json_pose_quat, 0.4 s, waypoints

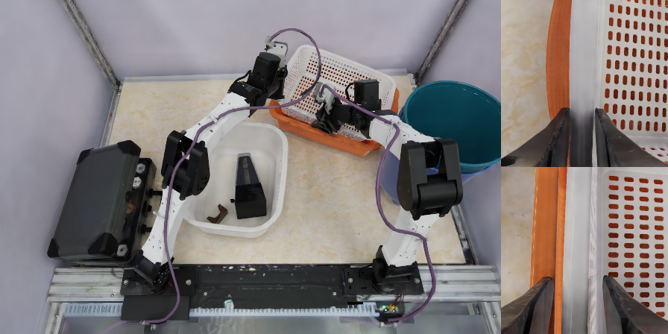R 463 -155 131, 46 75 -48, 89 -41 21, 30. L 568 -44 166, 79 -36 -50, -36 -93 10, 15. Camera -164 14 968, 48 3 -88, 0 -100 -4
{"right": {"position": [0.463, -0.155, 0.131], "rotation": [0.193, -0.694, -0.506, -0.474], "gripper": 0.030}, "left": {"position": [0.568, -0.044, 0.166], "rotation": [0.133, 0.856, -0.134, 0.481], "gripper": 0.015}}

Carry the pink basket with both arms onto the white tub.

{"right": {"position": [0.462, -0.152, 0.145], "rotation": [0.183, -0.696, -0.507, -0.474], "gripper": 0.000}, "left": {"position": [0.567, -0.040, 0.178], "rotation": [0.139, 0.855, -0.134, 0.482], "gripper": 0.000}}
